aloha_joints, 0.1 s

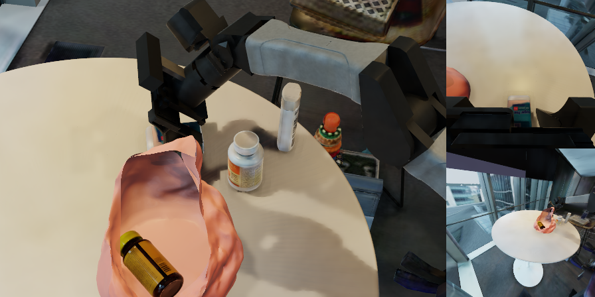R joints -17 156 141 -41 -28 -41, 608 -134 40, 62 30 -73, 51 -86 7, 74. Camera 240 508 818, 26 -62 -74, -92 -39 0
[-0.304, 2.727, 2.467, -0.712, -0.492, -0.710, 1.00]

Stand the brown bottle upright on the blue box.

[-0.300, 2.657, 2.494, -0.780, -0.475, -0.671, 1.00]
